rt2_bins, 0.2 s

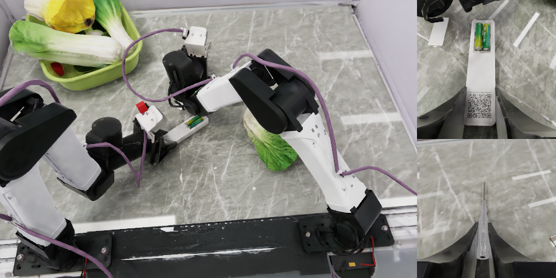R 519 -23 33, 94 -32 -13, -31 -95 8, 14. L 264 77 23, 55 -78 -29, -82 -57 0, 35. Camera -130 9 715, 48 -4 -87, -8 -100 0

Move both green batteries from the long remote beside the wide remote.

0 128 128 128 128 127 128 255 129 127 129 126 125 128 196
